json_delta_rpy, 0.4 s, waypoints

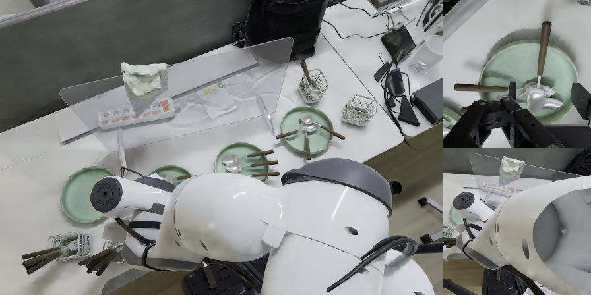R 378 291 162, 8 -7 -99, 63 78 -1, 64. Camera 138 173 1039, 34 -17 -92, -45 -89 0

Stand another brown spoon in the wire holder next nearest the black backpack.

{"arm": {"position": {"x": -21.6, "y": 37.7, "z": -89.3}, "rotation": {"roll": 0.6, "pitch": -0.1, "yaw": -0.9}, "grip": 0.40}}
